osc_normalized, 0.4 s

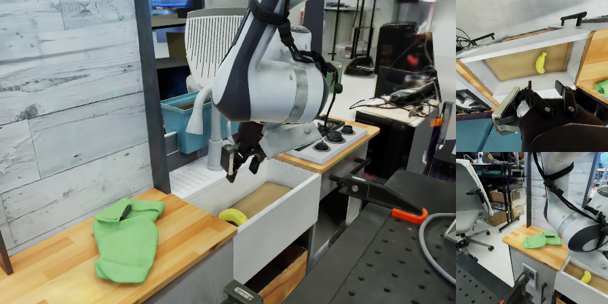R 655 -253 43, 32 -6 -94, 19 98 0, 60. Camera 194 333 437, 59 -69 -42, -76 -65 0

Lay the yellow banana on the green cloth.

[0.031, 0.001, -0.328, -0.006, 0.002, -0.021, -0.41]
